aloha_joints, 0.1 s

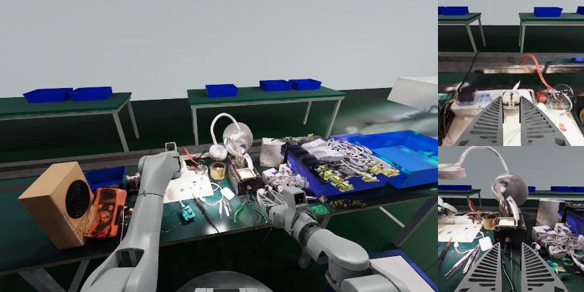R joints -104 -7 -2 -139 2 -34 9, 369 -150 116, 91 24 -34, 25 -97 0, 39. L joints 52 -7 0 -98 -8 62 23, 586 239 79, 77 17 -61, 22 -98 0, 33. Base. Camera -120 24 614, 86 0 -50, 0 -100 0
[0.902, -0.119, 0.001, -1.705, -0.146, 1.086, 0.404, 0.27, -1.811, -0.130, -0.029, -2.424, 0.034, -0.599, 0.161, 0.33, 0.000, 0.000, 0.000]

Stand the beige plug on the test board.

[0.994, -0.145, 0.046, -1.807, -0.135, 1.089, 0.427, 0.19, -1.811, -0.130, -0.029, -2.424, 0.034, -0.599, 0.161, 0.33, 0.000, 0.000, 0.000]
